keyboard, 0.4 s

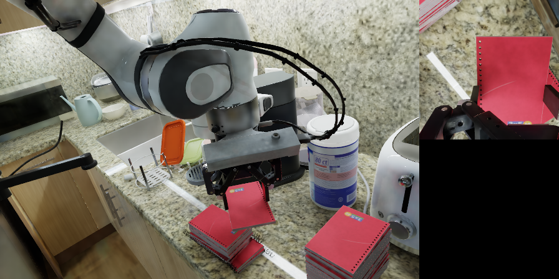R 1 355 435, -2 100 1, -100 -2 -9, 76. Camera 498, -9 43 90, 98 20 0

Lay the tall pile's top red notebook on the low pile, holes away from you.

> a40 f26 w24 q15 x40
